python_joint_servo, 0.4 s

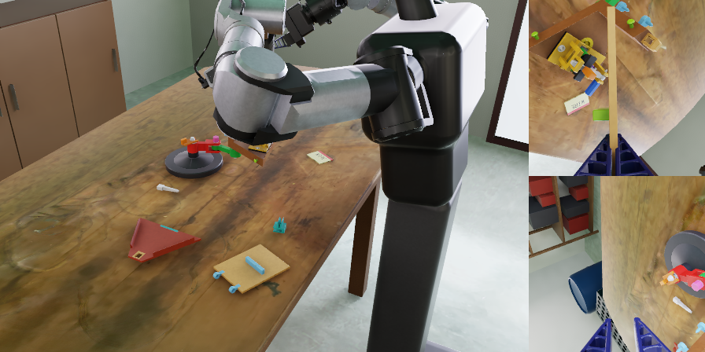R joints -29 -73 -1 -128 -71 59 32, 474 -194 310, 75 37 -54, -56 -8 -83, 17. L joints -71 85 -36 -129 104 62 -31, 348 76 304, 33 -53 -79, 70 -43 58, 5. Camera -241 1130 788, 40 -76 -51, -88 -47 0
right.servo_j([-0.505, -1.279, -0.023, -2.229, -1.232, 1.025, 0.561])
right.gripper.move(0.017)
left.servo_j([-1.242, 1.483, -0.633, -2.255, 1.809, 1.086, -0.534])
left.gripper.move(0.005)

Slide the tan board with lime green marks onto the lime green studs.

left.servo_j([-1.274, 1.491, -0.649, -2.371, 1.686, 1.142, -0.416])
left.gripper.move(0.000)
